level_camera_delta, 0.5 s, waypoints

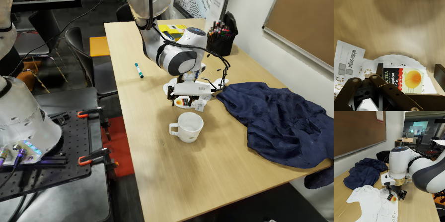R 104 572 591, -2 100 3, -100 -2 -6, 76. Camera 581, 5 72 69, 100 -6 0

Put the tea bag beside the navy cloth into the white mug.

R506503501497500499460
